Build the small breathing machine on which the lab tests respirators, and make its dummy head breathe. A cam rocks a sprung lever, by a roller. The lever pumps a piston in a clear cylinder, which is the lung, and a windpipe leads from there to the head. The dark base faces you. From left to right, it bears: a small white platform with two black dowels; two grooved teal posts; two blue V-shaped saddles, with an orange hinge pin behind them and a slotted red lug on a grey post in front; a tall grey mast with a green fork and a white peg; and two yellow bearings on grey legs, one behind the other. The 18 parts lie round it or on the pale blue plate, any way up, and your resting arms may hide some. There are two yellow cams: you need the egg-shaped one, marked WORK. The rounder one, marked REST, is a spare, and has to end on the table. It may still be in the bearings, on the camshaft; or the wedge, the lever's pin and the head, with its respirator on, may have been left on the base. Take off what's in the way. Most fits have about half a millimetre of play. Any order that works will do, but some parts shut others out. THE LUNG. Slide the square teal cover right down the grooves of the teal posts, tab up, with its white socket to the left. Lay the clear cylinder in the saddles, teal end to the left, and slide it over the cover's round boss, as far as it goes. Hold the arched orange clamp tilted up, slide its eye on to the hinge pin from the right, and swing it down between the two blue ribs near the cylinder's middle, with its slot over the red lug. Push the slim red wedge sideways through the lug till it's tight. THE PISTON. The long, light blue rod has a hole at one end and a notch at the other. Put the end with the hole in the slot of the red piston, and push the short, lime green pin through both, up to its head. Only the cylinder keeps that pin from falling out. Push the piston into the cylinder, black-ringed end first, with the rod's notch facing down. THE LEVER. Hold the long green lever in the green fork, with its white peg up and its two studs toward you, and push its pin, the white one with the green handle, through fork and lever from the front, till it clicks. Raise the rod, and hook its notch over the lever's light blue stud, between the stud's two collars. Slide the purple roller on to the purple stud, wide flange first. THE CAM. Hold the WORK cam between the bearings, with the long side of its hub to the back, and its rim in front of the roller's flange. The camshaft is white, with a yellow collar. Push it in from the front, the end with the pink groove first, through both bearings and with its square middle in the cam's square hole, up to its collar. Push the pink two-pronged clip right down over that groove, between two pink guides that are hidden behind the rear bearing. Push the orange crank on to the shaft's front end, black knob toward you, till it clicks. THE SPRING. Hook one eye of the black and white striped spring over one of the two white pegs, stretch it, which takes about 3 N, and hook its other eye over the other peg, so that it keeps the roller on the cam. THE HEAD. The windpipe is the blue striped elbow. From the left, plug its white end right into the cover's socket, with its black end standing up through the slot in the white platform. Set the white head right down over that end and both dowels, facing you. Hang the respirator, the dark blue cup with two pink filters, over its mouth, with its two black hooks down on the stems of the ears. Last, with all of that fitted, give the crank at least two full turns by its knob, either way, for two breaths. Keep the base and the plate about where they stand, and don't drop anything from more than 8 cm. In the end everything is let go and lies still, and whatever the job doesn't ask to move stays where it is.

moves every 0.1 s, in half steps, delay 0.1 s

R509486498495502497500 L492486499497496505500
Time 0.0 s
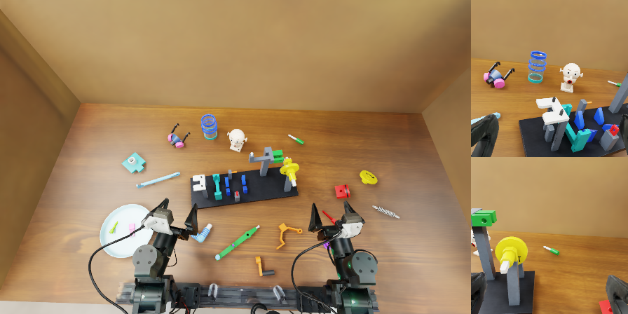C561 R570675309492501600600502508095 L458677311526505597595481476095

R516472498489506493500 L483470498492494509500
R523452497483508488465 L470448498487488516465
R526430494483508485465 L465420497491488520465
R532428495478508485483 L460416498487488526483
R533426497475508484500 L456418499483488526500
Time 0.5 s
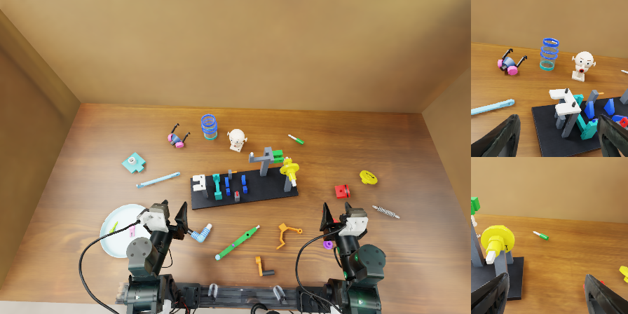C561 R575673308500521598600497500061 L452675310517524596598484487061

R533424497473506486500 L456416499481490528500
R533424497473504486500 L457414501481492528500
R536424497473504488500 L456414502480494526500
R536426500473502488500 L451416503477494526500
R537426499473502491500 L448418503476494524500
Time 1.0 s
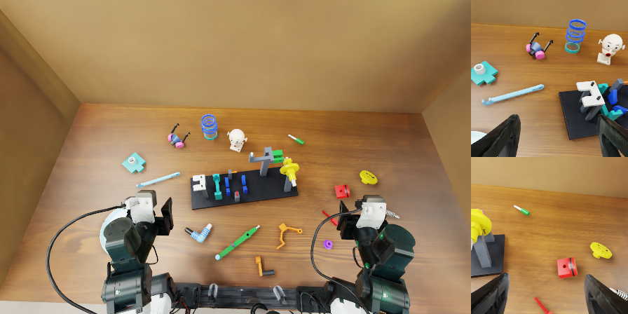C561 R584664306510548587599491494061 L443664309504548587600494498061

R540428499472500494500 L447420504476496521500
R540428499472500497500 L444422504475498520500
R541430500472498500500 L441426503475500520500
R534442501477496500500 L451436503480504516500
R525454503486496501500 L463450501486504514500
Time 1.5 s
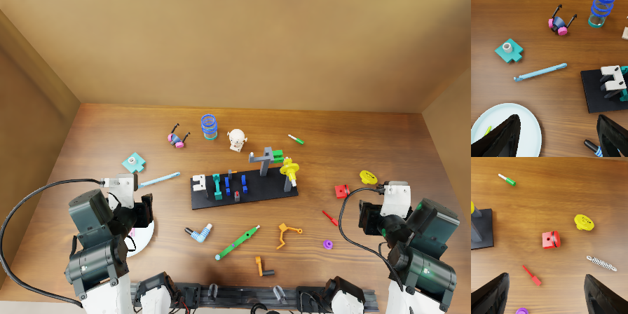C561 R592656303512569571599492492060 L433655308497568573600500503061

R517464502490494500500 L473460501492506512500
R510466503 L481464502496504511500
R515464503496496501500 L476462501495504509500
R516464500492498503500 L472460500491502507500
R515466506 L474464503495502507500
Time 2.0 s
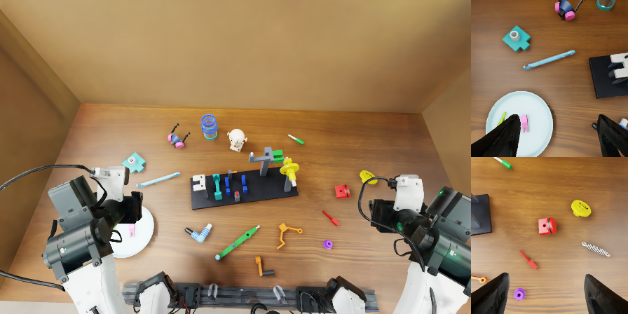C561 R596652301510578562600494493060 L429652307497577563600503502061

R507474509 L484470505503504508500
R501480507506496501500 L491478505505502506500
R499478506507496499500 L497476502508502507500
R499478506507498499500 L497476502507502505500
R498478507507498499500 L497476502507502505500
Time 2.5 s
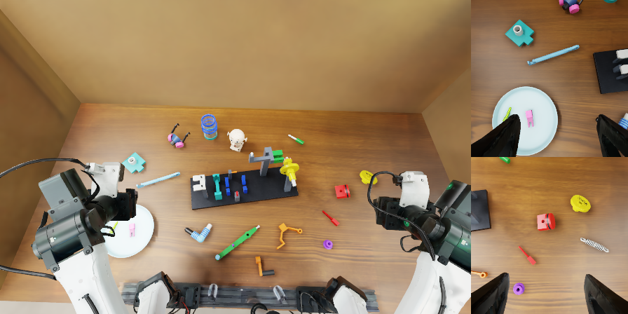C561 R597651302508580559600495493060 L426651308496580561600504501061

R499484506 L498478501507502505500
R498492504 L500488500
L500494500
L500496500
hold
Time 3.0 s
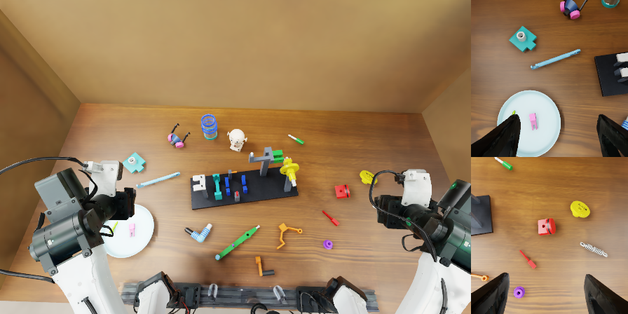C561 R597649302508579561600495494060 L426648308495578563600506501061

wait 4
R493500511497490500500 L520498509496506498500
R488500520495480497500 L542496518490512497500
R484504528492472496500 L564498529486516498500
R482506532491466495500 L570502534484512502500
R484508528491468495500 L558506528485506504500
R484510528492468493500 L552520527489496506483
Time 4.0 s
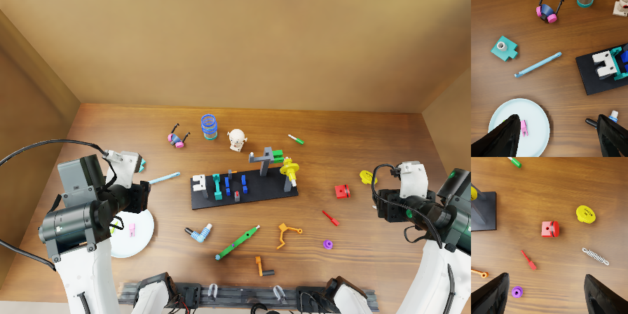C561 R597650307501582557600494507060 L439646313504581559599506485061

R481504528495466494500 L554528529493490508483
R481506531493464495500 L560538534496486508491
R485506522495472497500 L536546523492482506500
R482508522495472497471 L534550524495478504500
R479508525496468495471 L544544529503478500500
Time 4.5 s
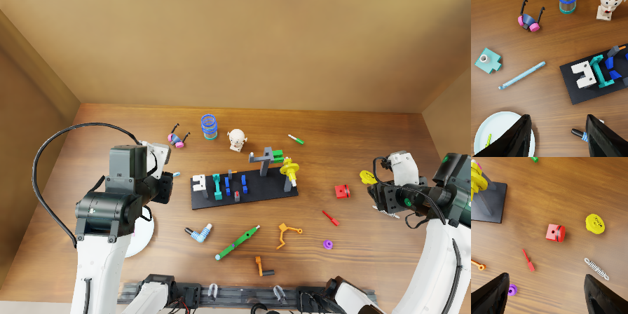C561 R595651312494584554597492524046 L452648319502579561598509484044

R478510530493464495486 L559544532507478499500
R478514533492462496500 L561550528506476495500
R478514533493462495500 L561554526508474494500
R476514531495462497500 L559556522508474491500
R474516531495462497500 L561558518507474489500
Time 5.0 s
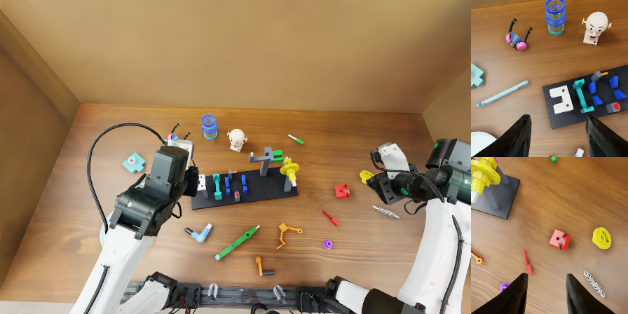C561 R593653319485587547590492543032 L468651326504571570599504490044

R472518532496460498500 L561562516508474488500
R472518532496462498500 L560564511507474487500
R471518531496460498500 L559568504507476487500
R469520532496460498500 L561568503506476485500
R471520531496460498500 L560568498504478486500
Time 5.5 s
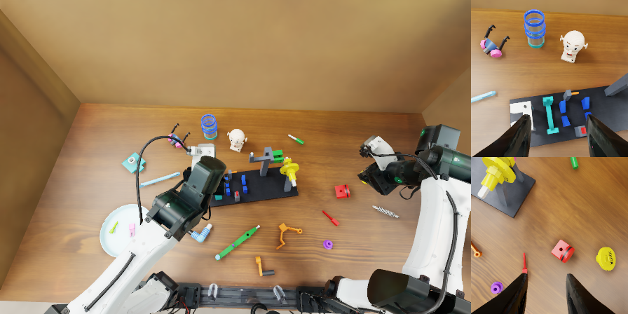C561 R590656325477589540579493560032 L483657330507564577600492497044

R470524529497460500500 L559570494505478483500
R467524529497460500500 L558572490505480483500
R466524527496462501500 L556572486505480483500
R463526527496460501500 L555576482503482485500
R466528527497460502500 L555576479505482483500
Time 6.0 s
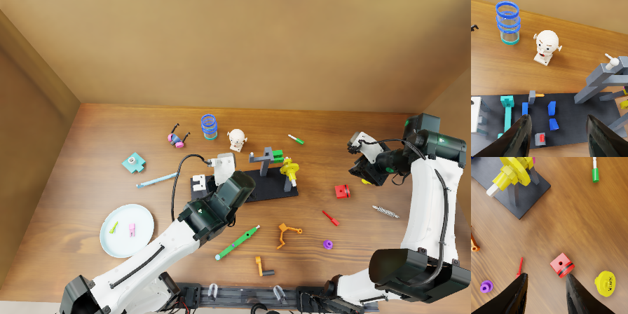C561 R586660331470590531564495577032 L499665329512557581597476502044

R464528526497462502500 L551576477503484485500
R463530524497462502500 L551576475502484483500
R460530524498460504500 L550576473502484483500
R460530524498460504500 L549576471502484483500
R460532524498460504500 L548576470502484483500
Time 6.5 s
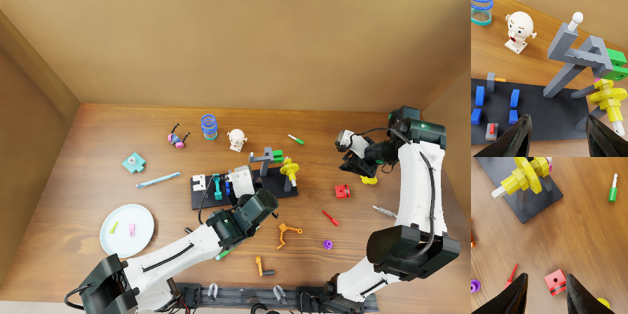C561 R581666337463590522546497589032 L514674326518551584591460505044

R457534524498460504500 L550574470504486482500
R458534521498462504500 L548572470504486482500
R458534521498462507500 L551562475504486482500
R458534518498462507500 L555550479504486482500
R457536519498462507500 L566536483505486478500
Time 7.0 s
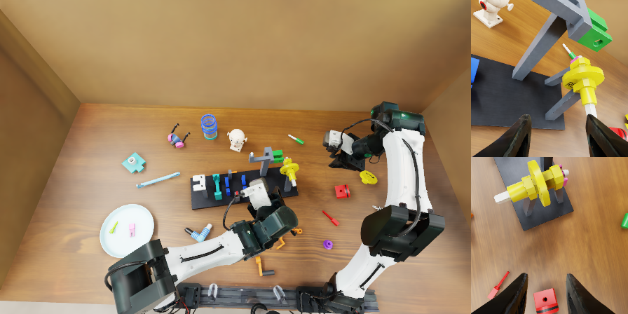C561 R575672342458590512525499597032 L529683322523544587583444507044

R465528510499470506500 L548516490506488482500
R459534512501468507500 L551504500508488481500
R457536514499466508500 L553504509508488481500
R454538513498466507500 L555508508506490485500
R460540511496468508500 L531520514503492495500
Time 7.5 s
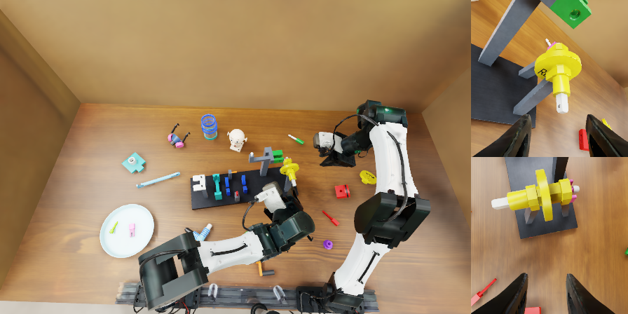C561 R569679347453588502504500600032 L543685324526537589572432508044

R468534508499472508500 L515520522503492498500
R475530507501474507500 L506522526503492500500
R477526503499478506500 L500524523501494504500
R472520500499484506500 L495522517502494506500
R469516496498488504500 L496518508501496504500
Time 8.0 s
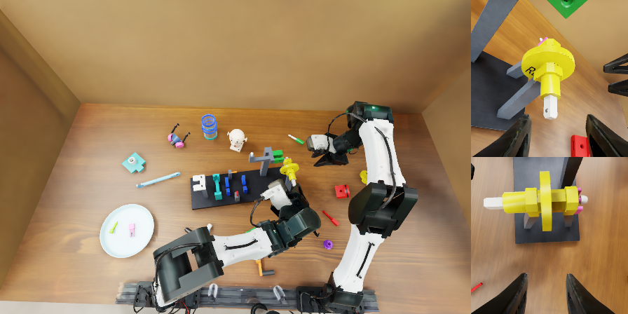C561 R566683348451587497493499600032 L546686327525536590570429508044

R466516496498490504500 L497516502499498506500
R467518493495492504500 L497516502499498506500
R467522493495494504500 L497516502499498506500
R470524491494494505500 L497518502501498507500
R476520489492494503500 L496516501499498506500
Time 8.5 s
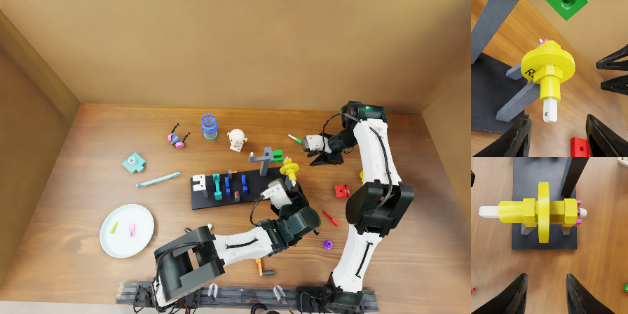C561 R563684349451587496489498599032 L546686328525535590570429508044

R480514488492496503500 L496510501
R481514489494496502500 L496502501
R484514490494496502500 L496502501
R484514490494498502500
R484514490494498502500
R487510493494498502500
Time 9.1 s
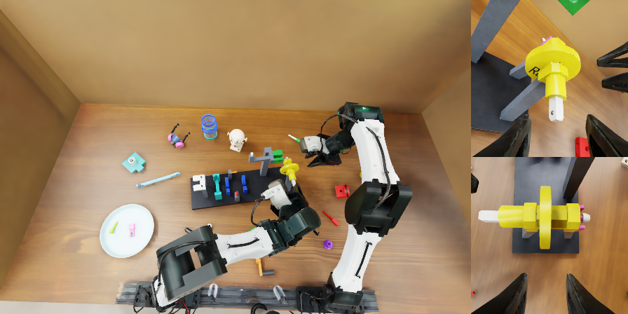C561 R561686348450587494487499599032 L546688328524536590571431509044

R492504496
hold
hold
hold
R490512497499500498500 L507506515
R483522495499500496500 L514510530500502497500
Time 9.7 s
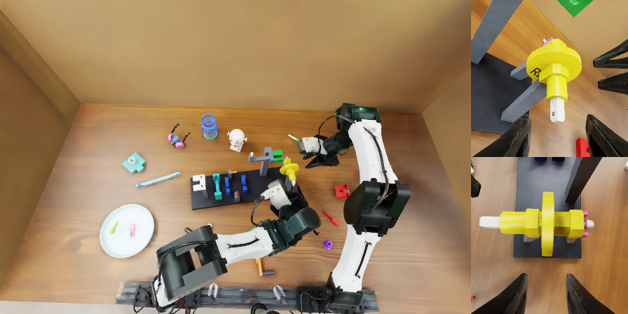C561 R560686348450586493487500599032 L546688328523536590572431509044

R484518492 L513508526
R485508491 L514506524
R491502495 L521502519499506496500
R495496494503500495500 L521500517499506496500
R493490495506500495500 L517502515498506497500
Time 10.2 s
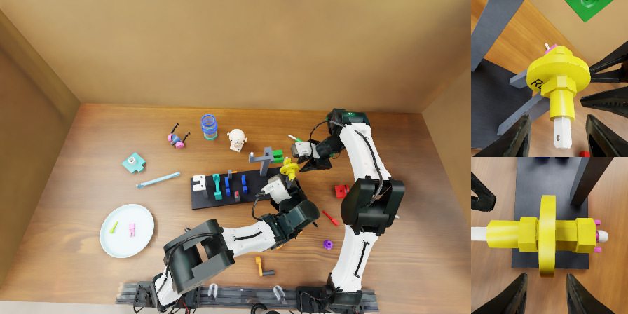C561 R556693347450586490486504599032 L546691334521536591571431511044

R495486497506500495500 L518502514499508496500
R496486495506500495500 L518500514500508497500
R495484497508500497500 L517504512499508498500
R493484498508500497500 L517502512499506498500
R495480497508500497500 L517500509500506497500
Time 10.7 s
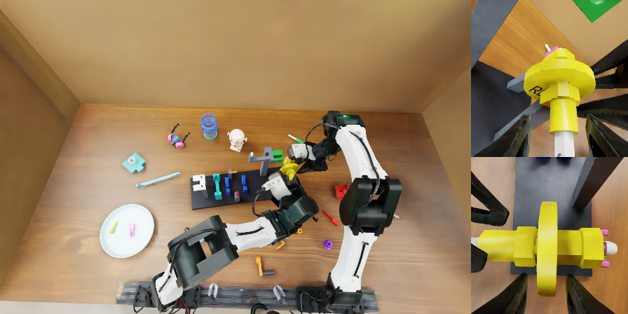C561 R554695347450586489486504599032 L547692337521536591571431511044

R498476497508500497490 L515500509499504496500
R502474499508500497490 L512502508
R504474499509500498489 L511498507499504496491
R504472499509500498493 L510498503499504496491
R504474499509500498500 L513496500499506496495
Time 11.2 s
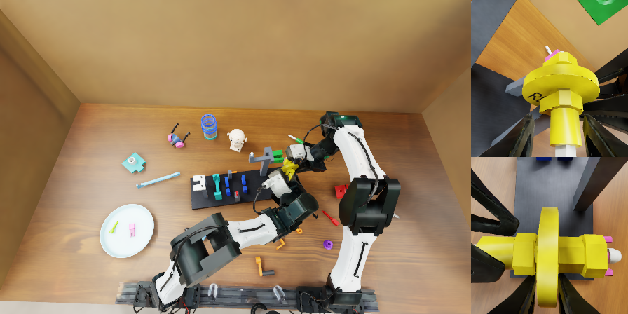C561 R553695347450586489486504599018 L547693339520536591571431511038

R503476500508500497500 L513496500499506496500
R503488500 L514496499499506496500
L513496500499506496500
R503504500 L512498498500504497493
R503504500 L507500499499504498493
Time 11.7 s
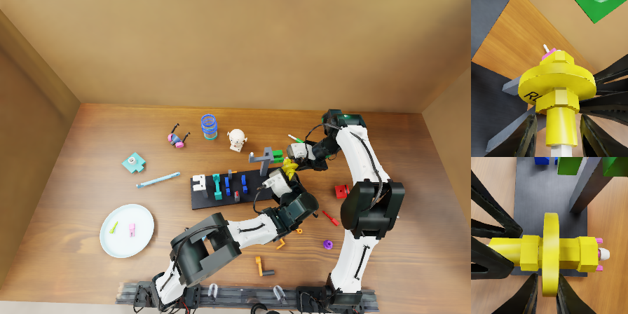C561 R553692347451587492486501599016 L548692339522535591570429510032

hold
hold
hold
hold
R500502500500500500484 L497498500500498500481
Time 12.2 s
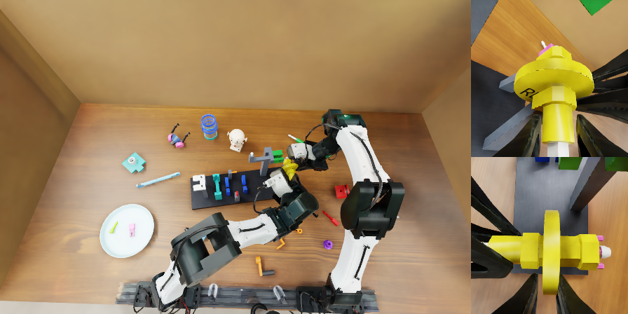C561 R553692347452587492486501599016 L549692339524536590570429510029

R500502500500500500484 L497498500500498500481
R499502498498500501491 L500496500502498499490
R500502497498500501491 L498496501502498499490
R499502498498500501491 L497498500502498499490
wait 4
L495492481500500500490
L493484462502502499490
L491484463
L490486462
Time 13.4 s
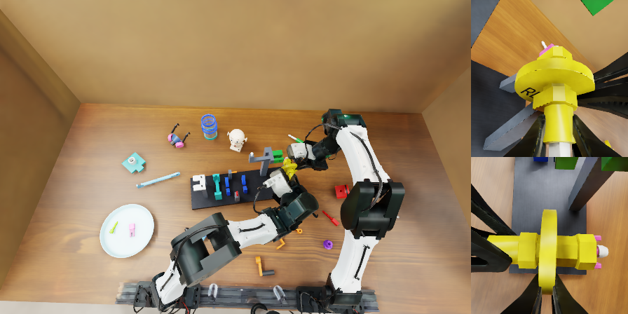C561 R553692347452587493486500599010 L549693339524536590570429510020

L490486459
L490486459
L492486458
L491486456
L491486456
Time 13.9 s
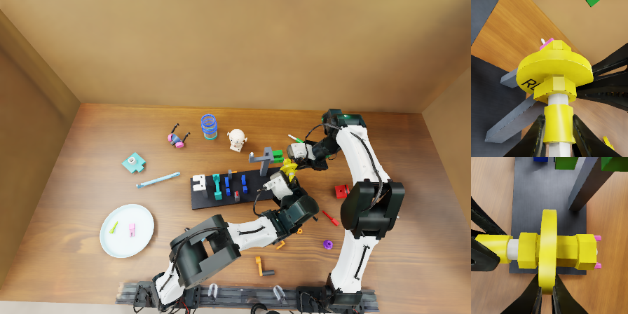C561 R553692347451587493486500599009 L549693335525536590570429509020

L491486463
L489486470
L491486469
L491486469
L491486469
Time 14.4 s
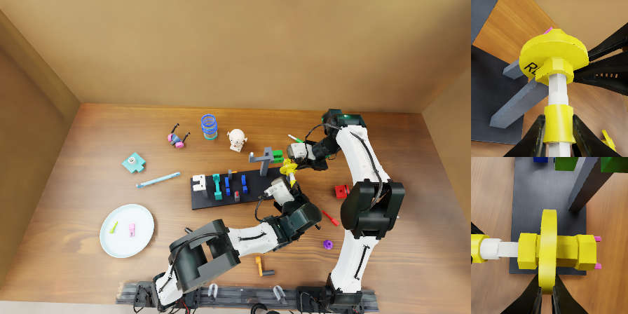C561 R553692347451587493486500599009 L550692331524535590570429509020

L490486467
L490488467
L490488467
L491488469
L491488466
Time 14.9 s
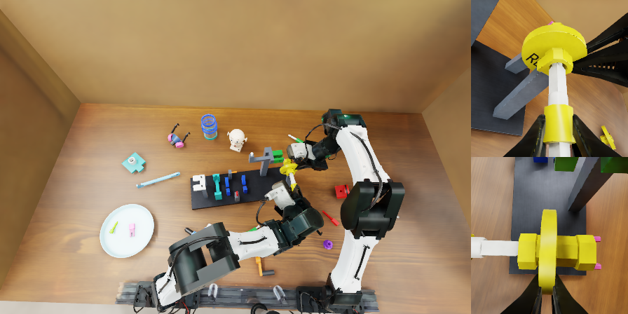C561 R553692347451587493486500599009 L550692328524535590570429509020

L491488466
L491488466
L491488466
L491488466
L491490466
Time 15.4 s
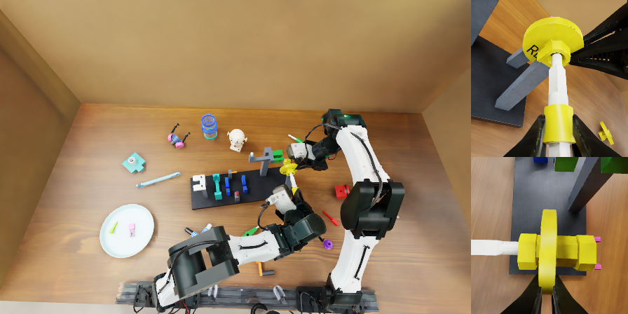C561 R553692347451587493486500599009 L550692325524535591570429509020

L490492465
L490492465
L489492470
L494496479
L499500486
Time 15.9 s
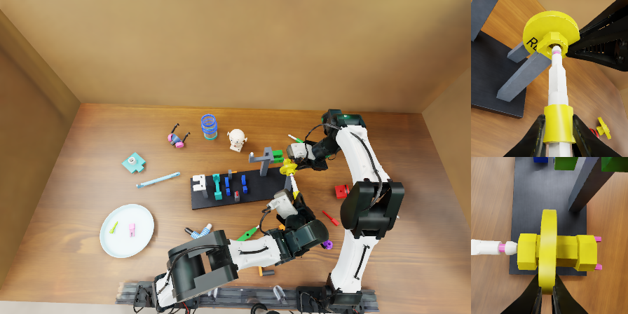C561 R553692347451587493486500599009 L551692322524534591569429509020

L503504488497500502490
L506506488
L508502488
L510502490
L506506488
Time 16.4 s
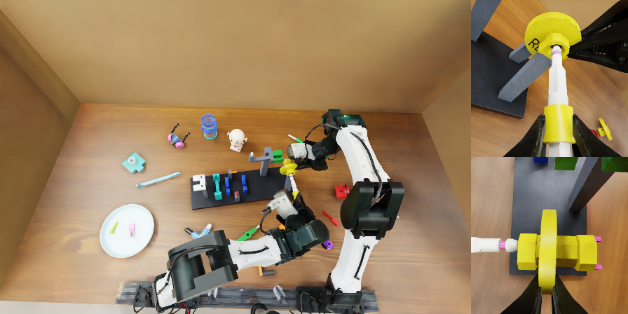C561 R553692347451587493486500599009 L550691322523535591570429510020

L506506488
L506506488
L506506488
L505506491
L503504495
hold
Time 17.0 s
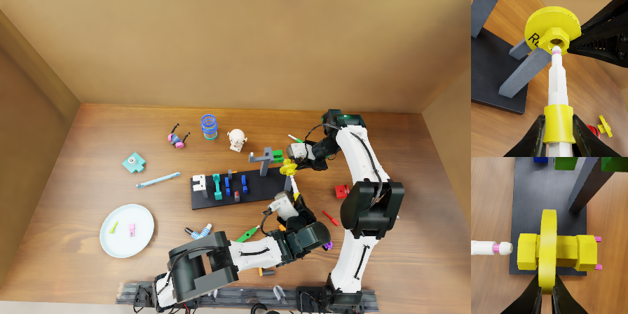C561 R553692347451587493486500599009 L551692320523536590570429510020

hold
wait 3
R515510506497502500491
R528520513
R531518514
R531504514
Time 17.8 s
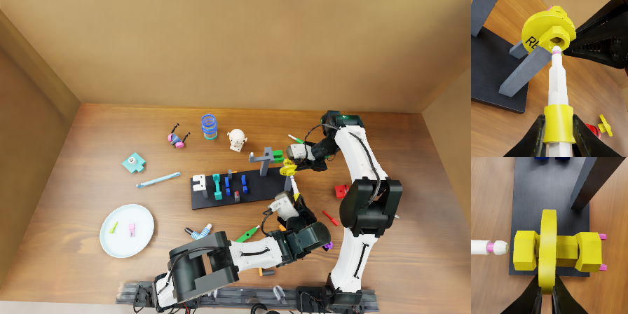C561 R555697347451587490486504599009 L551692320523536590570429510020

R526488513504500499491
R523484513
R523488513
R526490513
R527488512
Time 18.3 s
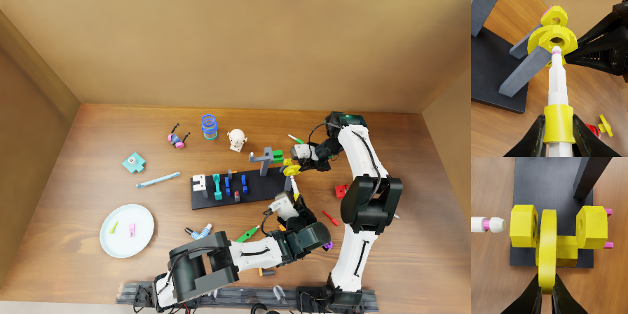C561 R558697348451587489486505599009 L551692320523536590570429510020

R527488512
R527488512
R527488512
R518476506507500499491
R509464498508500501491
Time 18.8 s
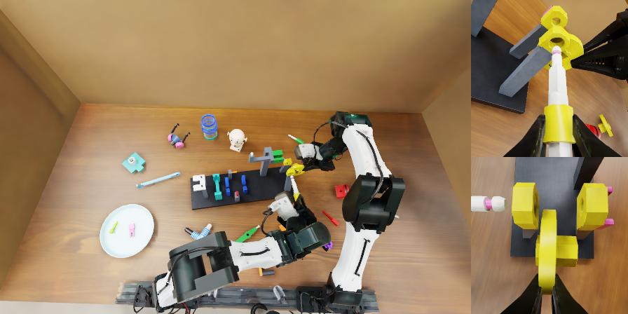C561 R561697348451587489486505599009 L551692320523536590570429510020

R506466501508500501491 L494498479498506504490
R506466501510500500491 L489494460497514510490
R505466503510502500491 L482494455497522515490
R505466503510502500491 L476490460496528521490
R505466503510502500491 L467488478496530527490
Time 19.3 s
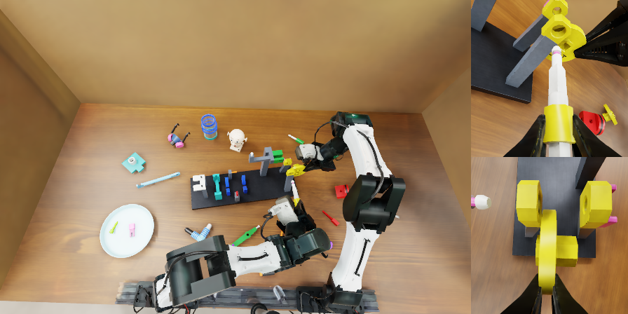C561 R561697347451587488485505599009 L550693316526538589574434507020

R505466503510502500491 L460492488496532531490
R505468503508502501491 L460498491496536534490
R505476503507502499491 L461502490497540535490
R504488502 L463504491499542534490
R500494503 L466508489499546534490
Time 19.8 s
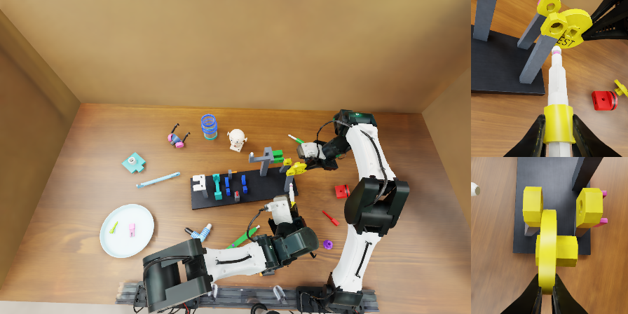C561 R562693347451587492486502599009 L545691312535545582585448492020

L471508492500546533490
L474510493504548530490
L475514494505550529490
L475516494505550529490
L478518497507552528490
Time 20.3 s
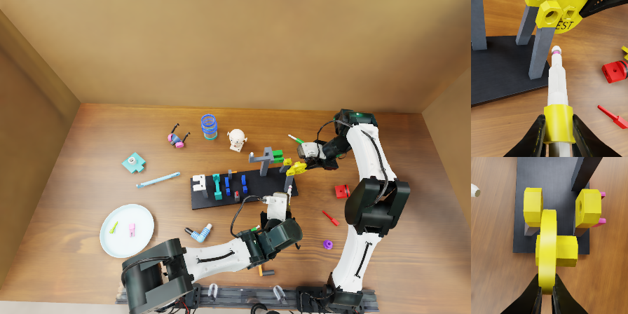C561 R562692347452587492486501599009 L540693312545552573589466470020

L480518498507552525490
L482538496506554526490
L483558495505556529490
L483558495507558525490
L483560495507558522490
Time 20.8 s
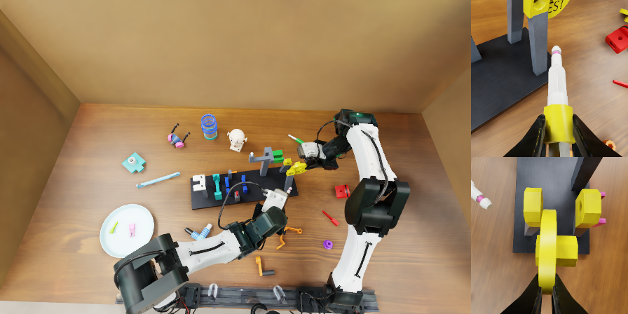C561 R562692347452587492486501599009 L537698316555557561580483443020

L485564494508558519490
L487562493509560518490
L487570487510558515490
L488572484510558513490
L489576476507554509490
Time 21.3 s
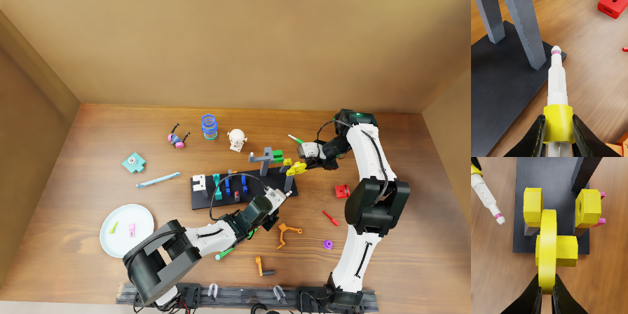C561 R562692347452587492486501599009 L536707319564559549564494423020

L488574472506548508490
L489552470504536505490
L489546470500528503490
L489540476500520500490
L487536480497514500490
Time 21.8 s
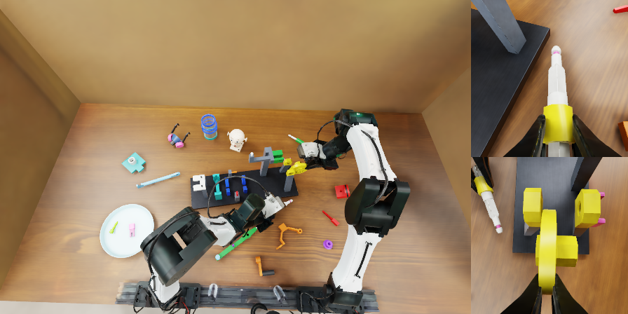C561 R562692348452587492486501599009 L537718317572559538546502411020

L482536481494510502490
L485530484496508501490
L484524487496508501490
L486518488494506499490
L488514492494506499490
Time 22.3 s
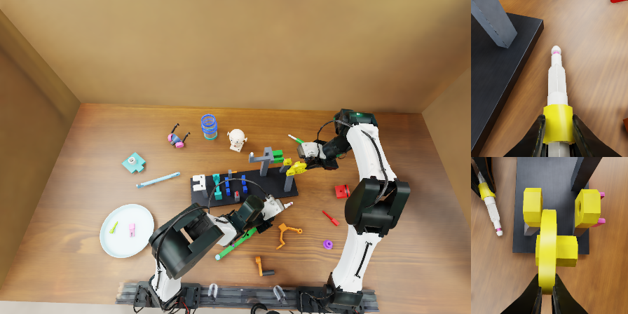C561 R562692348452587492486501599009 L537721317572558537544502410020

L492512496496504498490
L494508499
L498506501498504497490
L497506502
L494506499
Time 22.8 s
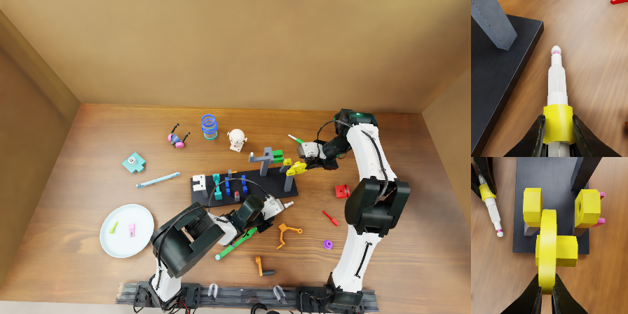C561 R562692348452587492486501599009 L538721318573558537544502410020

L493506498
L493506498496504498521
L493506498496504498521
L493504498498504497514
L495502497
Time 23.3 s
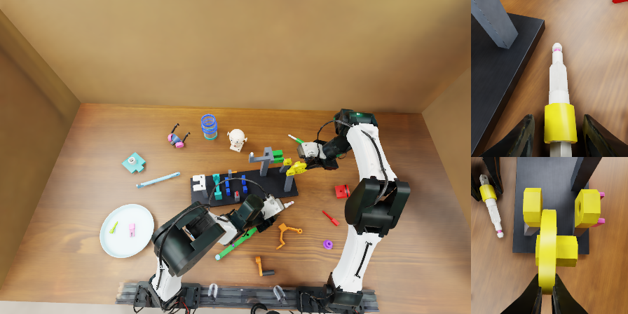C561 R562692348452587492486501599009 L537722318573558536544502410040

L496502495
L495502494
L495504494
L496504495
L495504497
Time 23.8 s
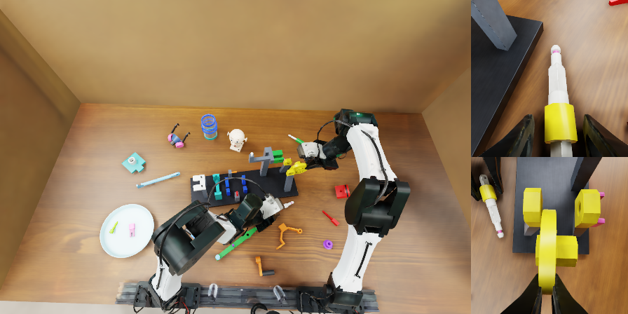C561 R562692348452587492486501599009 L537721318575557535542501409040

L496502498
hold
hold
R520512509497502502491 L478488485
R541524519495506504491 L456474471
R552534527494516505491 L443454479499496506500
